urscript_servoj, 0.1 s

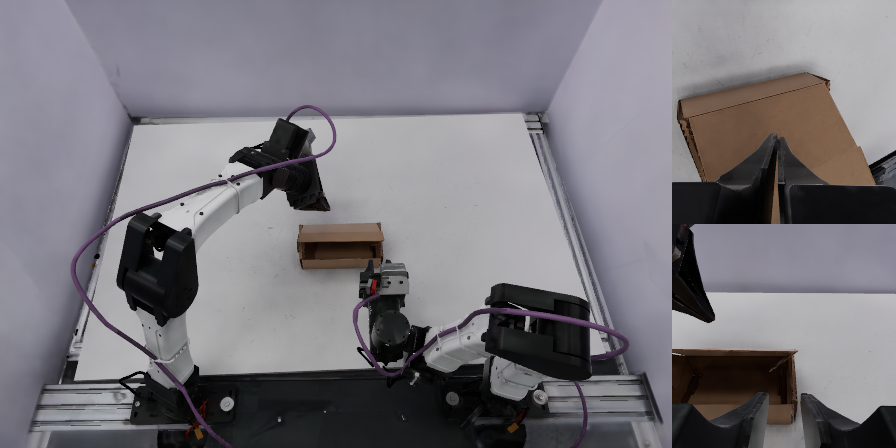R joints 74 90 20 71 75 -2, 233 -85 142, 100 -2 1, -2 -100 0, 26. L joints -29 110 91 -37 13 -38, 384 24 138, 37 -47 -80, -3 -87 49, 0. Camera -176 -4 969, 52 0 -85, -2 -100 -1
servoj([1.2929, 1.5648, 0.3408, 1.2471, 1.3115, -0.0325]) # right
rq_move(181) # right
servoj([-0.5133, 1.9208, 1.5951, -0.6453, 0.2255, -0.6596]) # left
rq_move(255) # left

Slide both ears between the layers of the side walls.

servoj([1.3072, 1.5756, 0.3084, 1.2563, 1.3344, -0.0379]) # right
rq_move(179) # right
